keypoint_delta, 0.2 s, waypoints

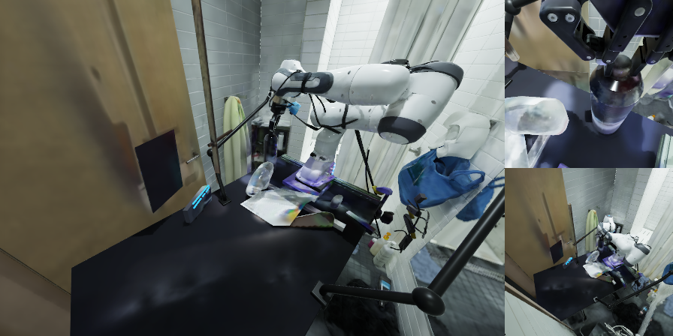R 109 321 856, -17 98 7, 37 0 93, 25. Camera 568, 0 55 84, 100 0 0

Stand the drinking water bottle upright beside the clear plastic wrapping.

R501501501511500525492500478
